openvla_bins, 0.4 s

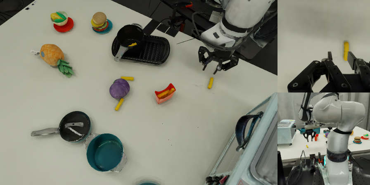R 273 -89 708, 0 44 90, 91 37 -18, 37. Camera 665, -1 -45 -89

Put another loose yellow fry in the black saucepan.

137 134 128 128 126 125 107
